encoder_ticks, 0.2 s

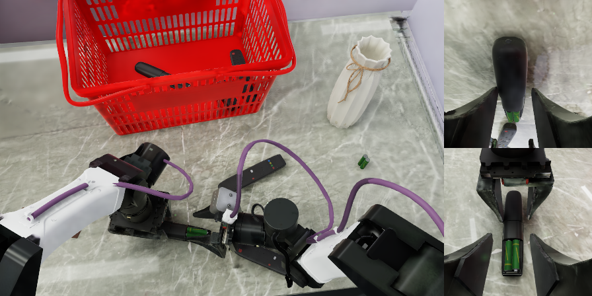R joints 44 111 30 71 -34 -5, 237 53 71, 20 97 -14, 98 -20 0, 46. L joints -29 102 61 -49 0 -108, 253 126 25, 0 0 -100, 98 -19 0, 45. Camera 14 0 870, 44 0 -90, -1 -100 0
2553,3315,2392,2855,1663,1987,46,1723,3214,2740,1492,2048,818,45

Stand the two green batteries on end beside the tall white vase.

2553,3315,2392,2854,1663,1987,46,1723,3218,2731,1500,2048,815,44
